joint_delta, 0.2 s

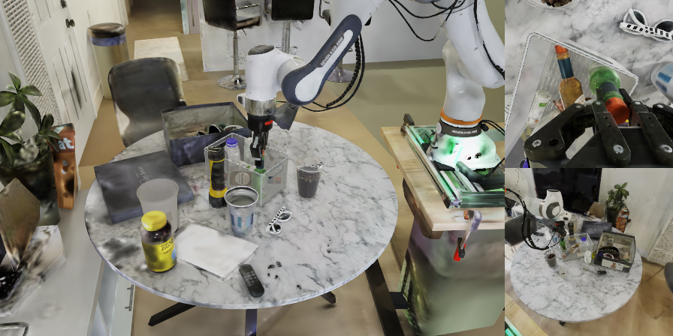R joints 8 30 4 -106 -3 139 27, 633 121 154, 0 0 -100, 24 97 0, 25. Camera 631 1159 797, 2 -84 -54, -100 -2 0

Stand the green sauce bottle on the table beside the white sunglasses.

R498463502504504459497475
